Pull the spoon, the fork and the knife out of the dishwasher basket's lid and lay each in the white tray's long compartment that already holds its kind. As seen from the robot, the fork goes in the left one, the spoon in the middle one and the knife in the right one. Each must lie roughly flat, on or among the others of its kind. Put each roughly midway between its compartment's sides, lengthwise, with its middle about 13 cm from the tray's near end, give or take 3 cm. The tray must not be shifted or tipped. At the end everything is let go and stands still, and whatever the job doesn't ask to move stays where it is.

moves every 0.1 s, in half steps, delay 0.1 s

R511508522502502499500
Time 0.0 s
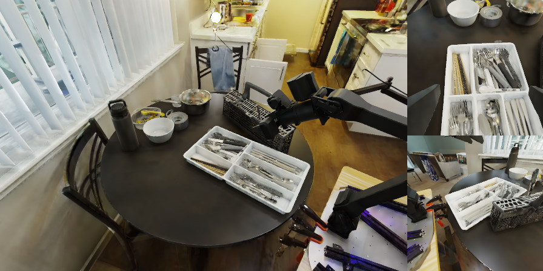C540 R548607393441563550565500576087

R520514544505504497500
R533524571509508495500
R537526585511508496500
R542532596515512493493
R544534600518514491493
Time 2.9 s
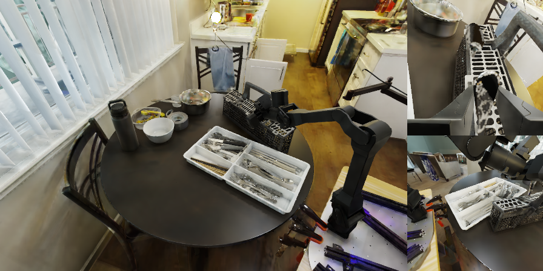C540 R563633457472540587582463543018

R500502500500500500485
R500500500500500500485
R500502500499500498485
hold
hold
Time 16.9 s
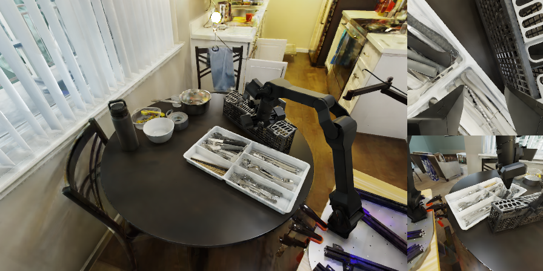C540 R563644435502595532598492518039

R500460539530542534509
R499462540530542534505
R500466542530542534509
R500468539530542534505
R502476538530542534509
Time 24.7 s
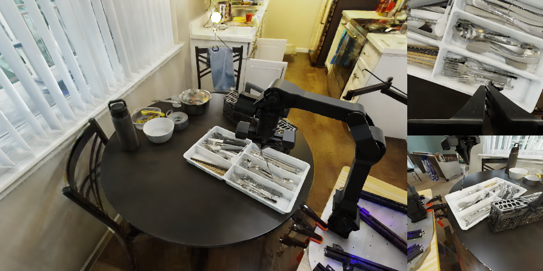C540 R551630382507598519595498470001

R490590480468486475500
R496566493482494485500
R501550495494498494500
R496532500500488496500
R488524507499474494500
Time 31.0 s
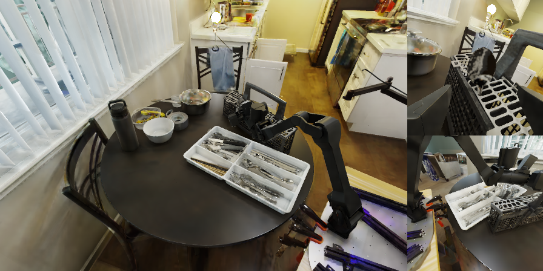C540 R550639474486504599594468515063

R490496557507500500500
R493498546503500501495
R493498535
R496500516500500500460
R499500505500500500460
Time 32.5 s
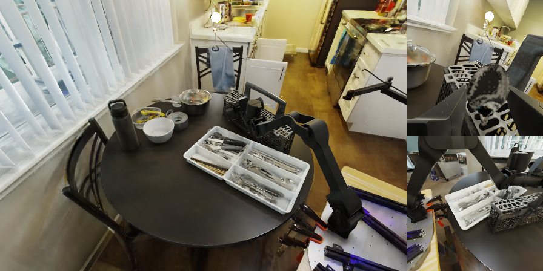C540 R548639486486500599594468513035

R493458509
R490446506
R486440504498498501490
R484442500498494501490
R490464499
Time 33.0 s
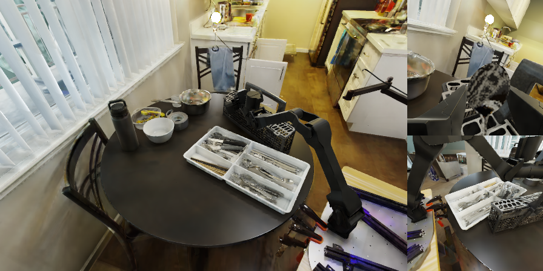C540 R545629488485501599594468515035

R495484499
hold
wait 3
R493478497499496498490
R488456491496492498490
R485444486497488499490
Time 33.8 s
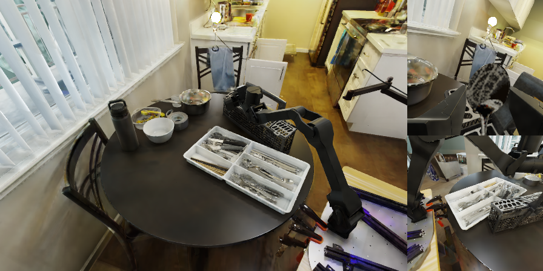C540 R544624487482502598593468518035

R485444486497488499490
R490470492499492498490
R496486498
hold
hold
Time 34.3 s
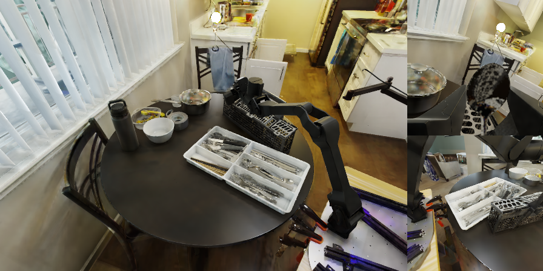C540 R541615485475503597592468525035

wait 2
R494478494
R487458489499500503490
R486448488
R486446488
R491470493
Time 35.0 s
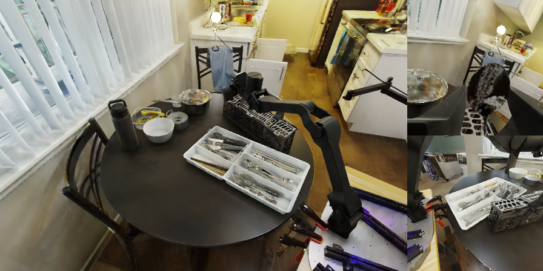C540 R539608484475504597592469525035

R496488498
hold
R501504502
hold
hold
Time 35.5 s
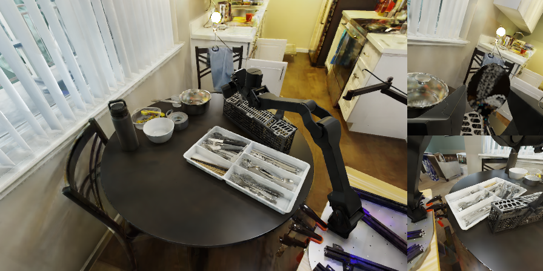C540 R538605483475504597592469525035

hold
R482498490487498494490
R464492479477496488490
R471496448465492484490
R484504423458492481490
R503516407458492481490
R513518401461492482490
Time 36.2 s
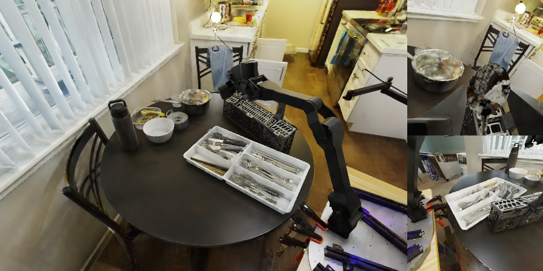C540 R533605472473531591586466537035

R522530400461492482490
R525536398460494480490
R530546398458494481490
R531552397458492481490
R533558400458492481490
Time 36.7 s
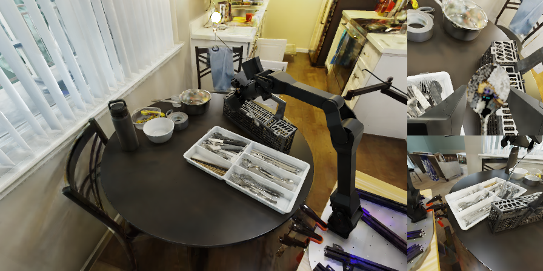C540 R539613446476564573578468554035

R532564402458492481490
R532572406458492481490
R533576408457492479490
R530582414457492479490
R529588420455492480490
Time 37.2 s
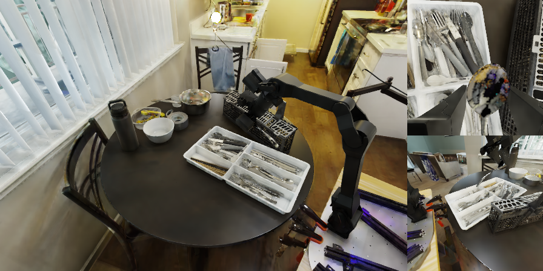C540 R548629422486589544569477569035

R526596426456492482490
R523600433456492482490
R520606444457492479490
R516604453460492480490
R512594465467494485490
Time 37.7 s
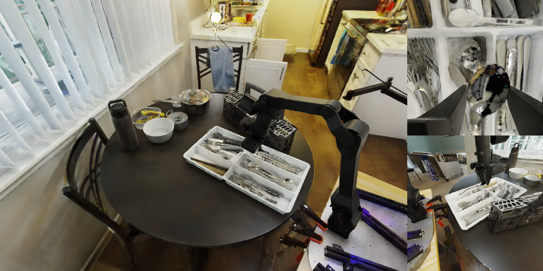C540 R555652405500600508563493578035

R508584474472496489490
R505562485484498493490
R505546492
R502524496
R500508500
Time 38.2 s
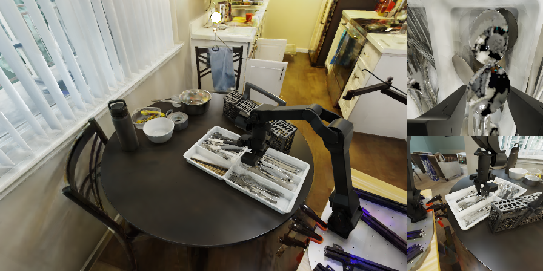C540 R556668401507599493561501580035

hold
hold
hold
R500500500500500500514
R500500500500500500512
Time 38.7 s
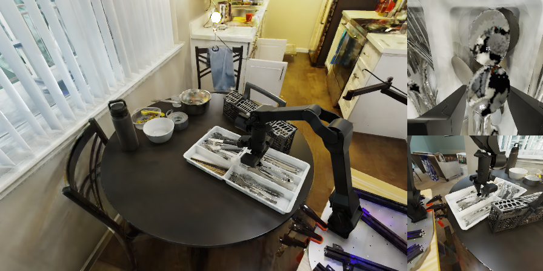C540 R557669401507599493561501580035

R500500500500498500512
hold
hold
hold
hold
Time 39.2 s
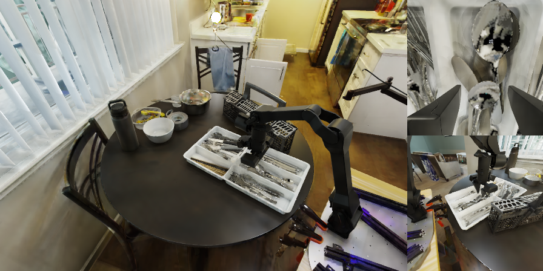C540 R557669401507599493560501580046

hold
hold
R500474500
R500448500501500502500
R504418495507500508510
R507402491510500513510
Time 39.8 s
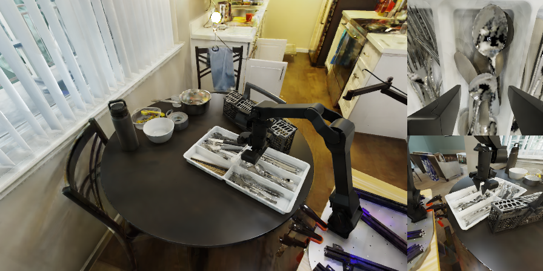C540 R557662401506600494560501580048

R514398485511500514522
R521400480511498514515
R523420479510498513522
R520434483506500510510
R512466488503500505508
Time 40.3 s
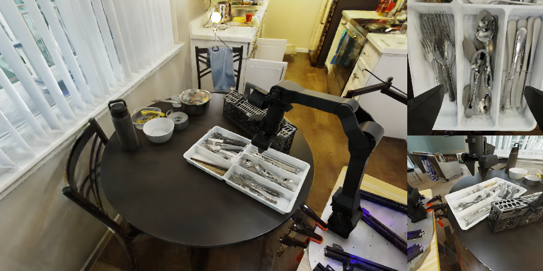C540 R560639397495600503559500580083

R504488495
hold
hold
hold
R511524491496504498478
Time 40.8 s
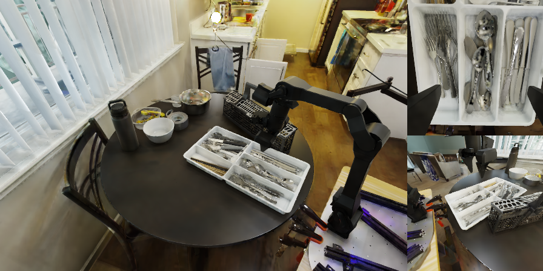C540 R561636396493600504559501580085

R521546480495506496478
R530578473493514492466
R535592469492520491487
R532596471489520490470
R524588478490520492491
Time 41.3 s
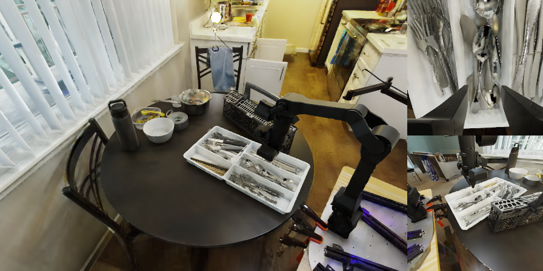C540 R568651390499600499567501574032

R513570487495512496490
R509558492498506497509
R503530498
R502510499
hold
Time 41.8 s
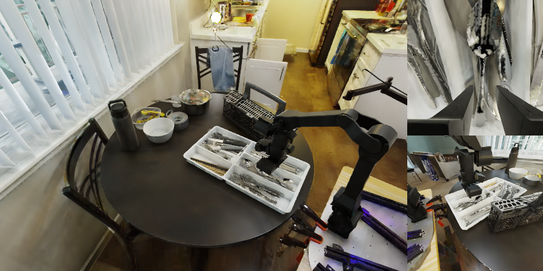C540 R570665388502600497572501569021

hold
hold
hold
R500504500
R500508500
R500510500
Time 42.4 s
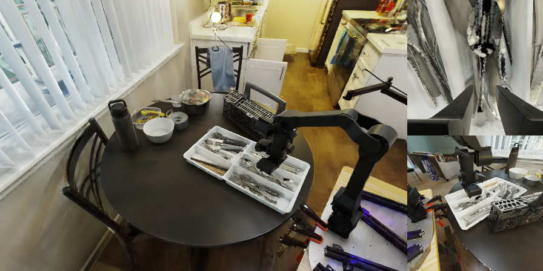C540 R571665388502600496572501569021

R500510500
R500510500
R502510499
R502510499
R499508498
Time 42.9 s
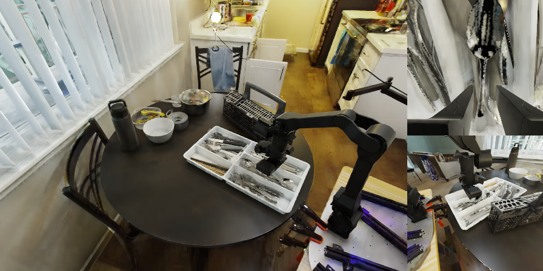C540 R570667388502600496572501569021

R499508498
R500510500
R502510499
R501510497
R502510499
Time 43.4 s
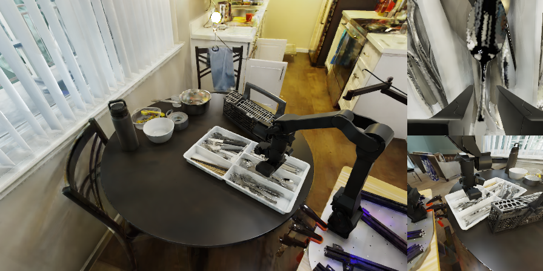C540 R570669388502600496572501569021

R500510500
R500510500
R500508500
R500508500
R500510500
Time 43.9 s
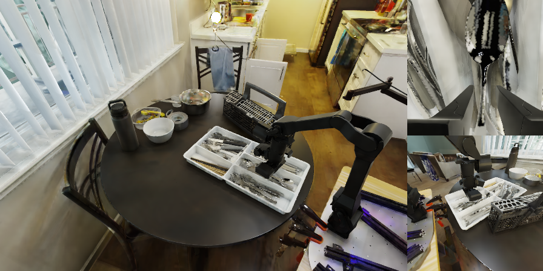C540 R570671388502600496572501569021

R501510497
R501508497
R502510499
R500510500
R502510499
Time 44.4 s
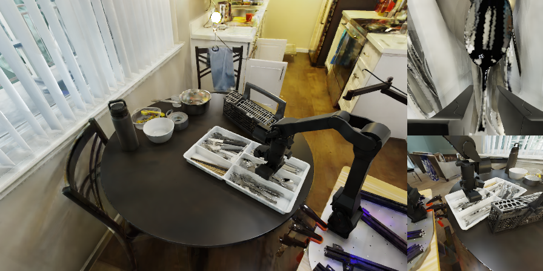C540 R570674388502600496572501569021

R501508497
R502506499
hold
hold
hold
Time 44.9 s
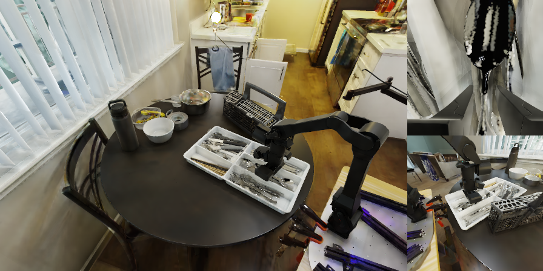C540 R570675388502600496572501569021

R501500497500500500479
R500500500500500500479
R500500500500500500491
hold
hold
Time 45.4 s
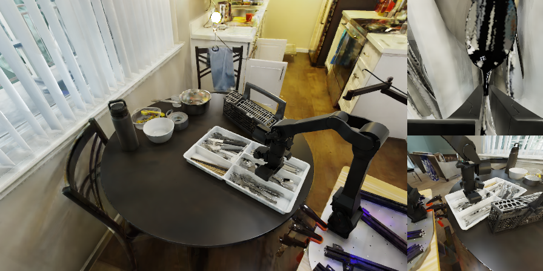C540 R570675388502600496572501569005

hold
R500498500
R500494500
R500490500
R500488500
R498488501500498500496
R497492502
R495492503
